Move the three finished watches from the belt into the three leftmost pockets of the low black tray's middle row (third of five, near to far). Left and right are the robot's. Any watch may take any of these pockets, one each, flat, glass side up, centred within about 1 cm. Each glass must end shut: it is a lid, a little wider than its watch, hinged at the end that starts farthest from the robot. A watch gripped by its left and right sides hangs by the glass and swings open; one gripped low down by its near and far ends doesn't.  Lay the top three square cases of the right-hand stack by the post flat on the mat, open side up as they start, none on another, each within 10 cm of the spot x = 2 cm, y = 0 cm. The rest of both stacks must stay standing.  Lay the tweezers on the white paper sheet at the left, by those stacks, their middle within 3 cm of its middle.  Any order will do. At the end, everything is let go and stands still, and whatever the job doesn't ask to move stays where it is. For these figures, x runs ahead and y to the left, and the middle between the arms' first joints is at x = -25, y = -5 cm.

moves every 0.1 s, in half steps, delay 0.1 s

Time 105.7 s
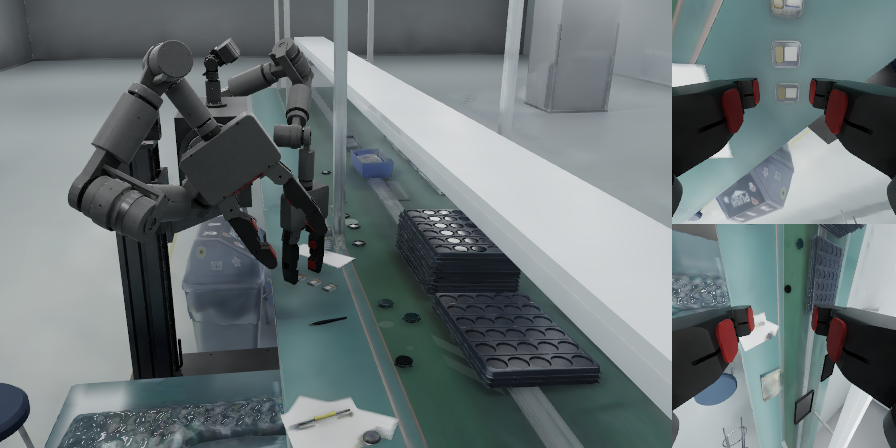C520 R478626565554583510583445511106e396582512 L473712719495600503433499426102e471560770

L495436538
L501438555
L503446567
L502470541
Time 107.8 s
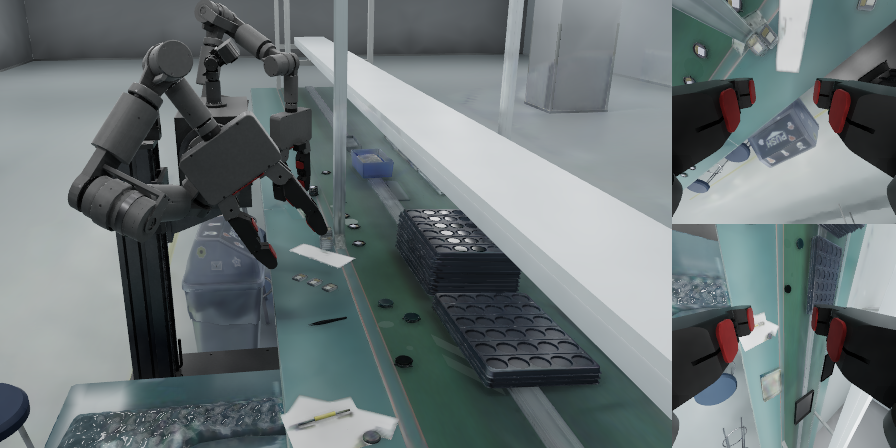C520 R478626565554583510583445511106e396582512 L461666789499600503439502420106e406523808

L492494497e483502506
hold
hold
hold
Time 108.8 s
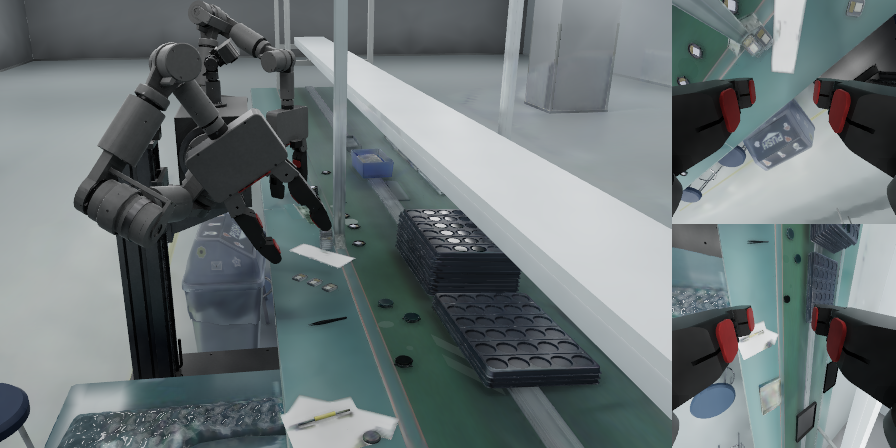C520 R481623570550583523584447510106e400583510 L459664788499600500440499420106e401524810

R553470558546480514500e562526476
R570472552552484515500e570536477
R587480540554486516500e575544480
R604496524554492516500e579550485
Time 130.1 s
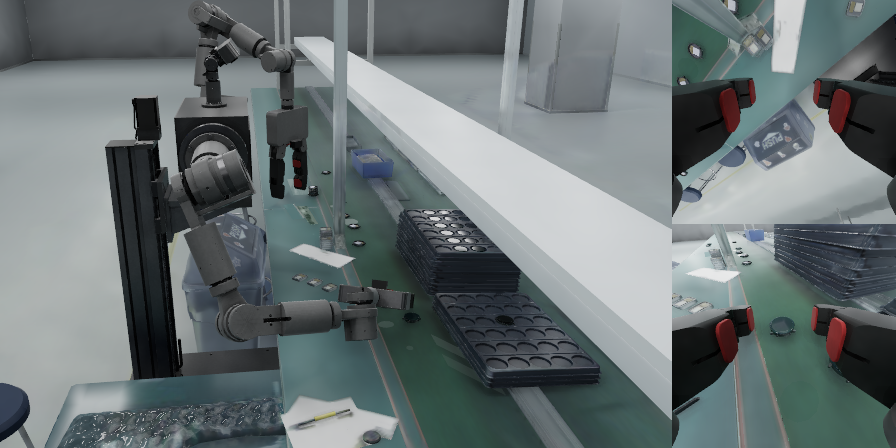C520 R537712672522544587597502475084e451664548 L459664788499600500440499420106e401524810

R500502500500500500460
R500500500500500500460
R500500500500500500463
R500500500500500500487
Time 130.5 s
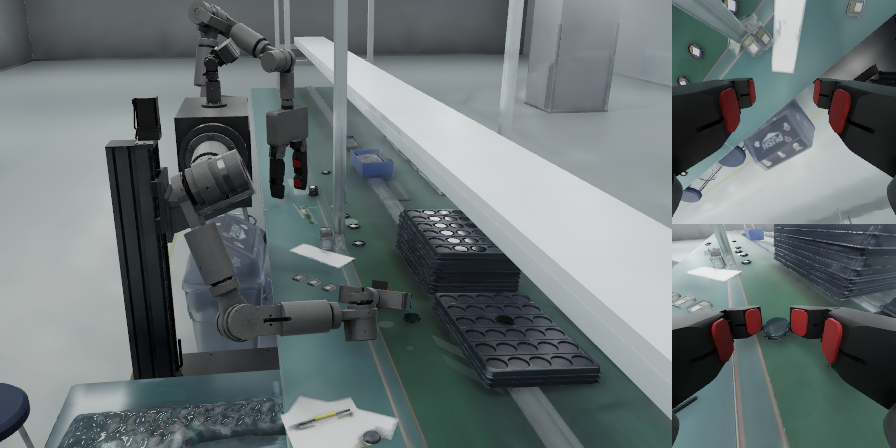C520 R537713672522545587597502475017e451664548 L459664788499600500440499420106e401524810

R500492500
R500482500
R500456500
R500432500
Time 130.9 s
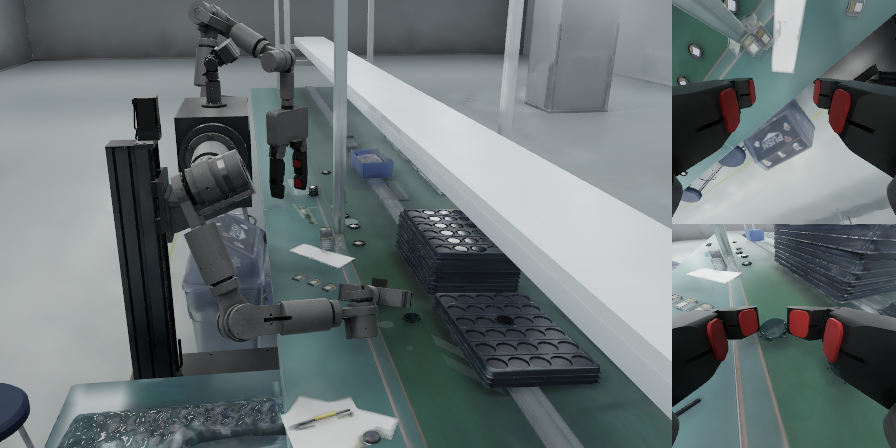C520 R537710673522545587597502475011e452663548 L459664788499600500440499420106e401524810

R508418497
R515412492
R534424485
R551438479
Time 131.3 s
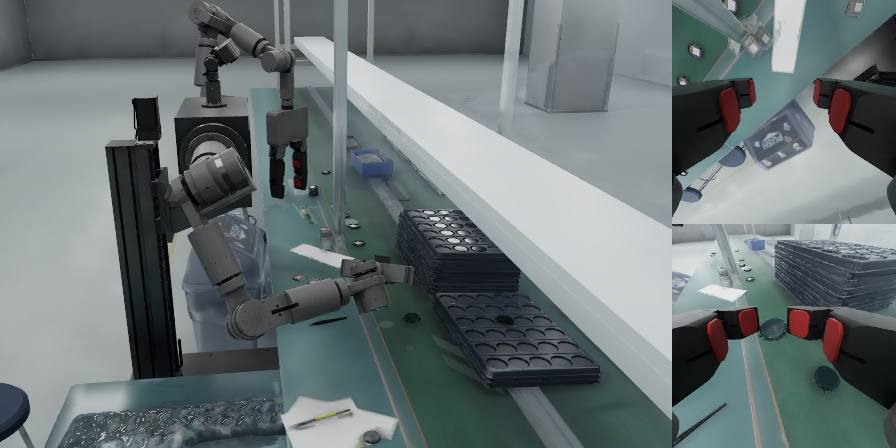C520 R539692672521544587597502475011e457659543 L459664788499600500440499420106e401524810

R532466486
R506490497
hold
hold
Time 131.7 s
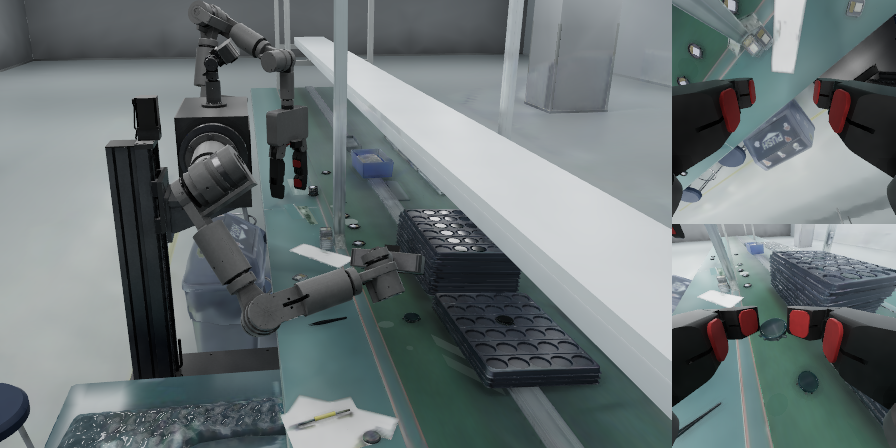C520 R545686670522544587597502475011e463656543 L459664788499600500440499420106e401524810

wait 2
R519504497500504502497e506498501
R567512483499512504497e522490505
R624520465497524506497e541482512
R669522444497532506497e552474515
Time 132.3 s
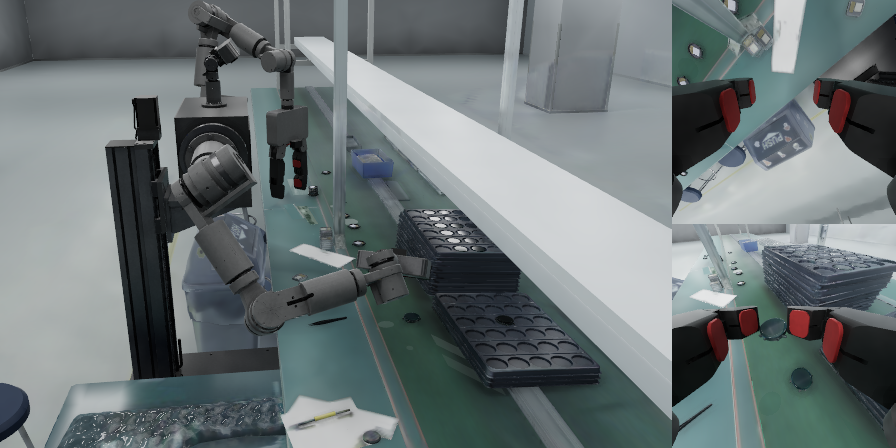C520 R554689667526546585595504469011e467654544 L459664788499600500440499420106e401524810

R690522425495538505497e560466516
R692516411495540503497e560460516
R670510406496536501497e552460515
R634504417496530501497e543466512
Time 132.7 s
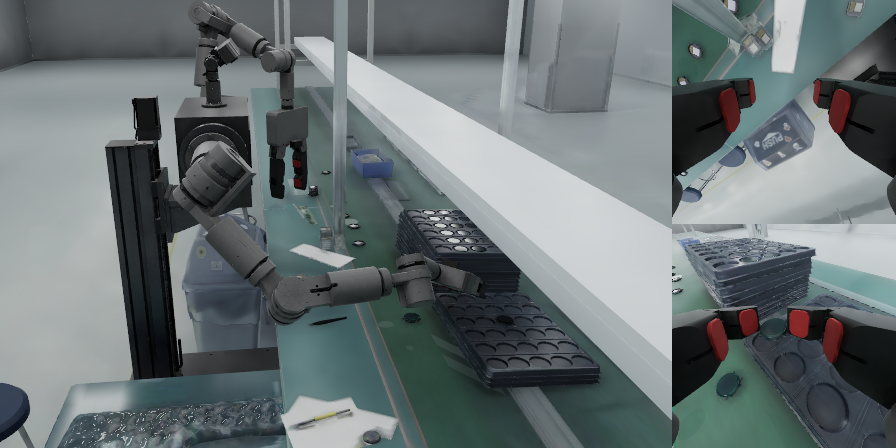C520 R594694650546550573582506444011e478648547 L459664788499600500440499420106e401524810

R582498447498518502497e527478508
R529498480500506500497e512492504
R505500497
hold
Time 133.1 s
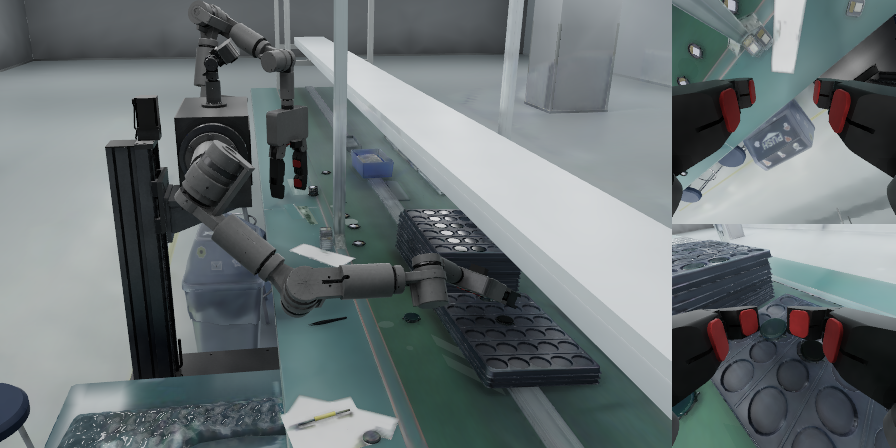C520 R609693640554551567575506434011e483643548 L459664788499600500440499420106e401524810

hold
hold
R501502504
R503506505
R503508506
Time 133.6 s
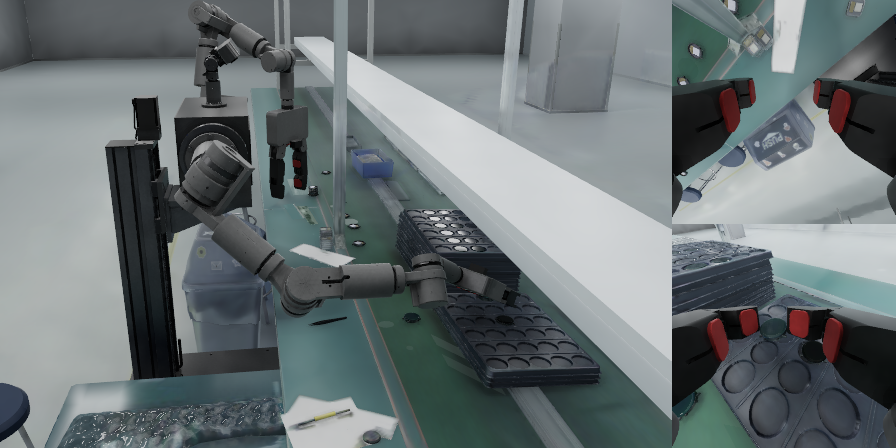C520 R609694641554551567575506435011e483643548 L459664788499600500440499420106e401524810

R503508505
R503506505
R501506504
R501504504
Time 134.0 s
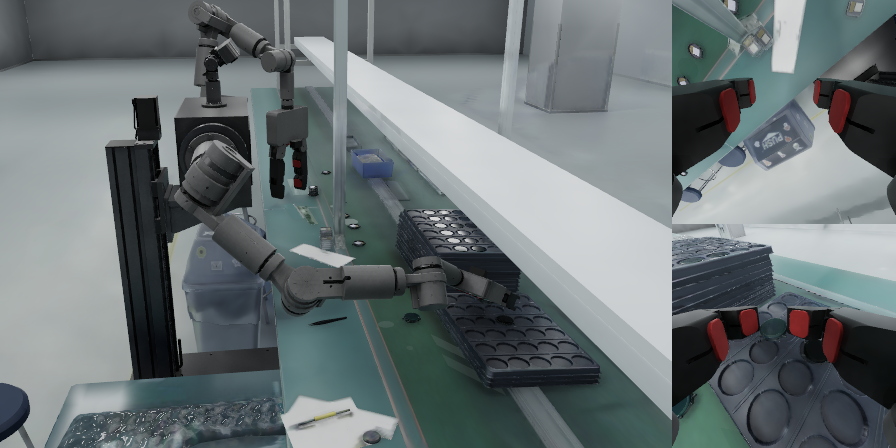C520 R609696642554551567576506435011e484644550 L459664788499600500440499420106e401524810

R502504502
R502504502
R502504502
R502502502
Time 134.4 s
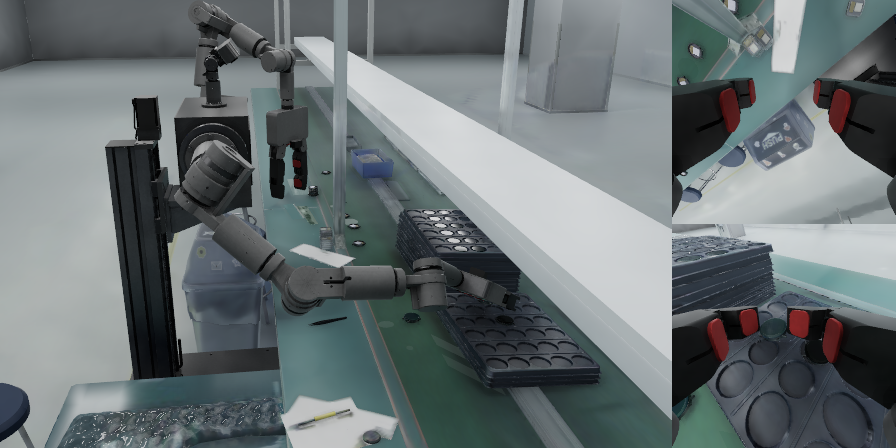C520 R609697642554551567576506435011e484644551 L459664788499600500440499420106e401524810

R502504502
R502504502
R502504502
R501504504
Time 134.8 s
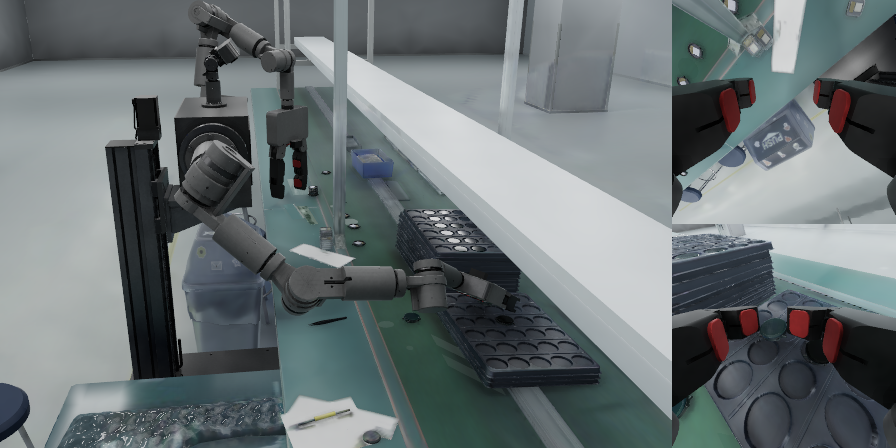C520 R609698643554551567576506435011e484644551 L459664788499600500440499420106e401524810

R502502502
R502502502
R502504502
R501504504
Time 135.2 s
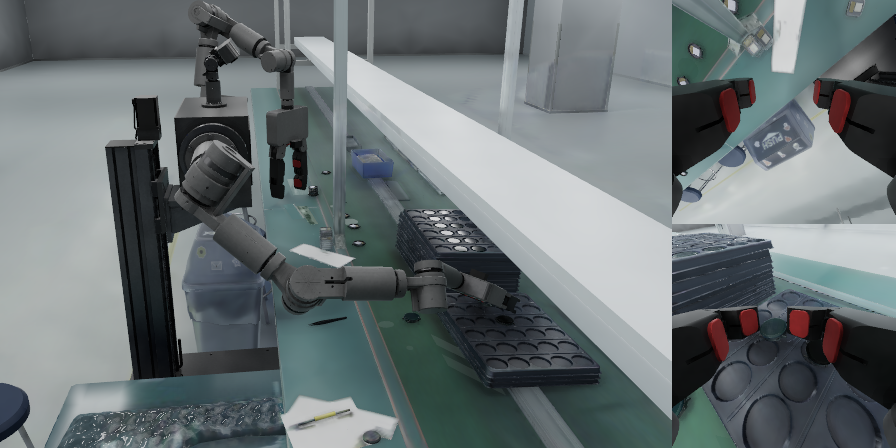C520 R610699643554551567576506435011e484644552 L459664788499600500440499420106e401524810

hold
hold
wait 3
R506502503
R511504506
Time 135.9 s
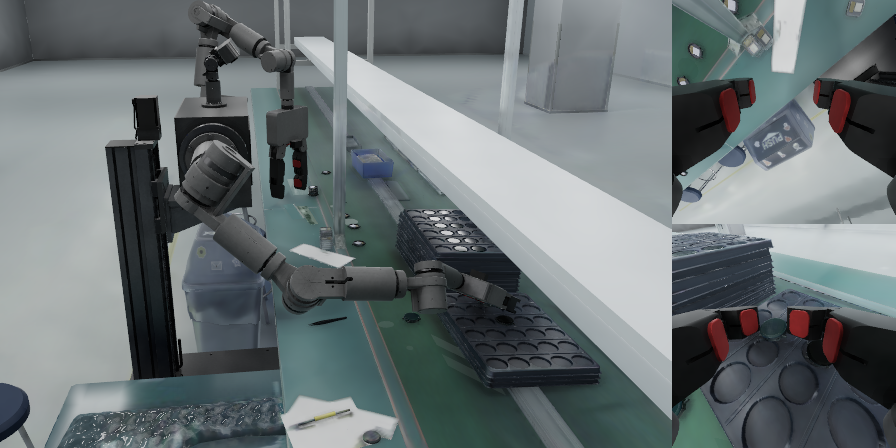C520 R610699644554551567576506435011e485644553 L459664788499600500440499420106e401524810

R511502506
R507502505
R507502505
R507500505
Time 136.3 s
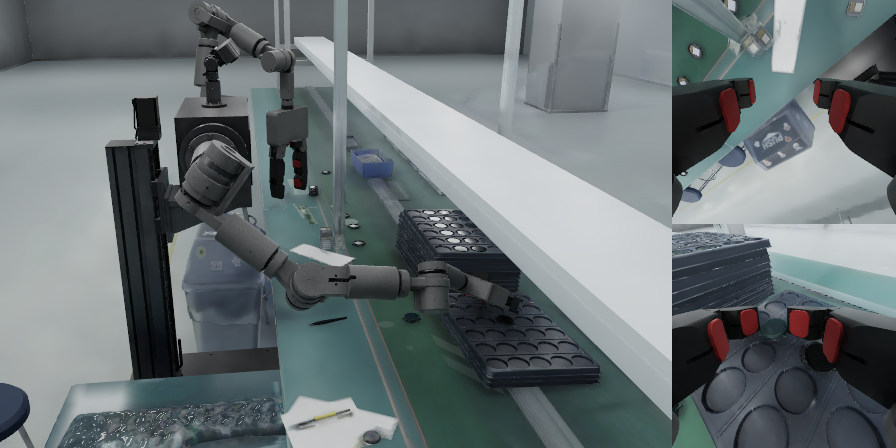C520 R612700645554551567576506435011e486644555 L459664788499600500440499420106e401524810

R504500503500500502540
R500500500500500502540
R500498502500500500540
R500498500500500500540
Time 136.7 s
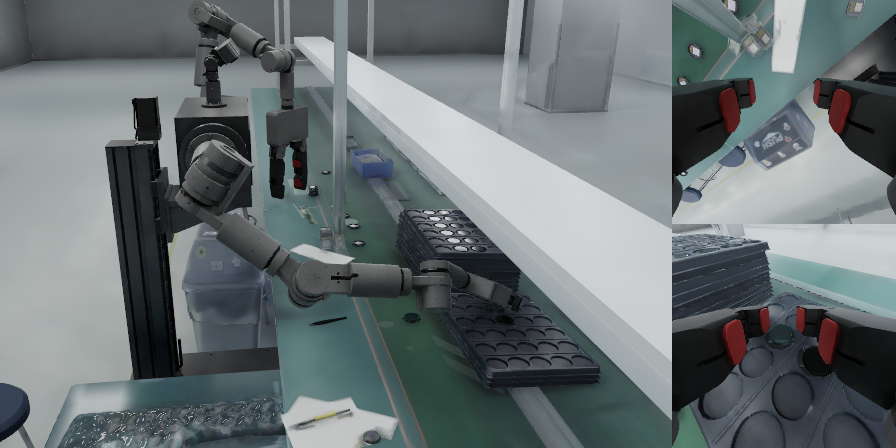C520 R614699645554551567575506435053e487643556 L459664788499600500440499420106e401524810

R500496500500500500540
R500494500500500500525
R496482497500500500511
R494466499
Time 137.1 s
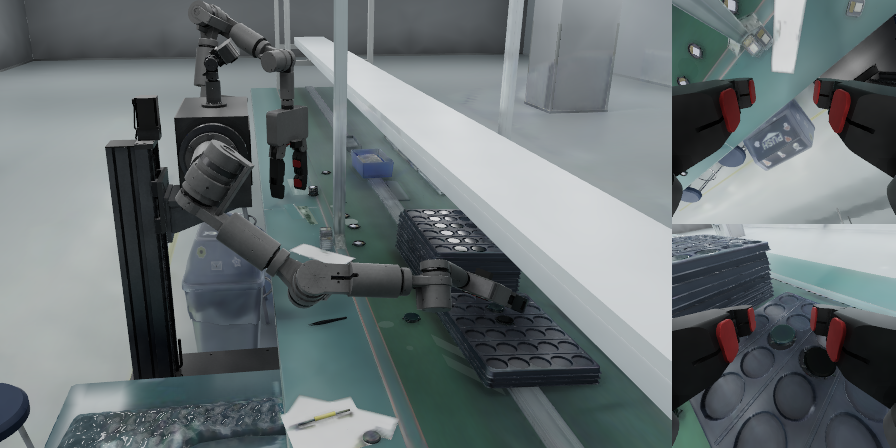C520 R613698645554551567575507435105e487643555 L459664788499600500440499420106e401524810

R467454491
R442448484
R422446479
R414444476
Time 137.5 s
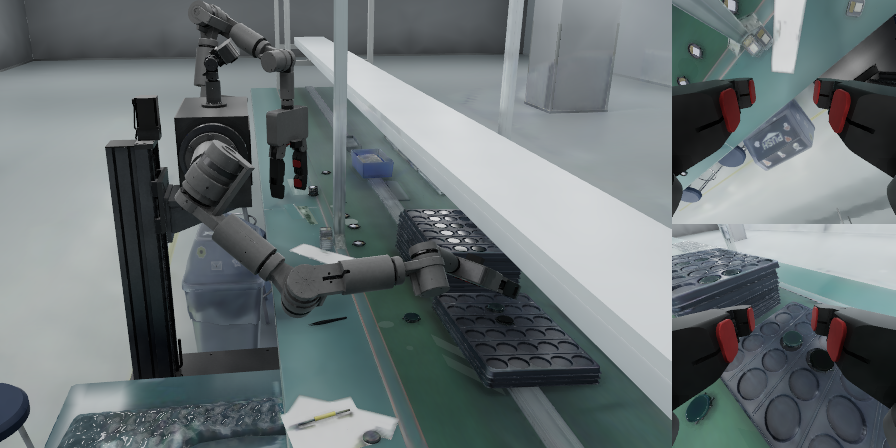C520 R605687644554550568576507435106e483642546 L459664788499600500440499420106e401524810

R450470483
R489496494
hold
hold
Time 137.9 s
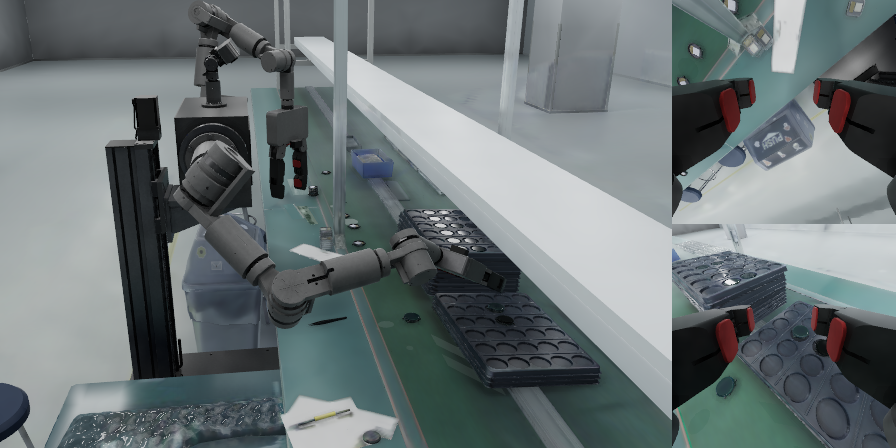C520 R596681641554551567576506435106e477641537 L459664788499600500440499420106e401524810

hold
R490502501500498502500e498500498
R468512500497490504500e495502495
R436522497495480505500e489502490
R407520499495472505500e484504486
